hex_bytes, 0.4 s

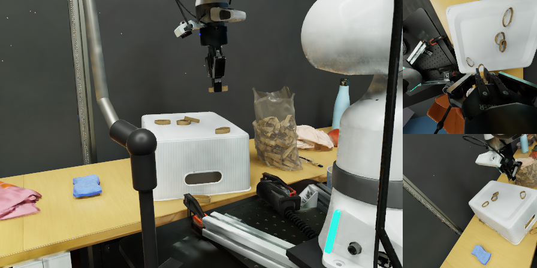R 43 92 900, 7 100 0, -17 1 99, 19. Camera 372, 0 25 97, 100 0 0

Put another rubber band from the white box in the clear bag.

33A9467E085C76547CFE9
